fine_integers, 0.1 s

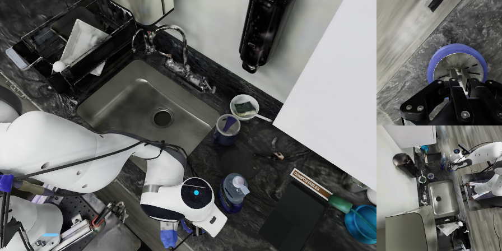R 367 -395 33, -1 0 -100, 71 71 -1, 14. Camera 261 -477 955, 34 32 -88, 65 -76 -2
36664,-39503,3324,-12035,-28960,91,1442

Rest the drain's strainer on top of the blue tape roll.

36666,-39471,3312,-12051,-29011,-21,2750
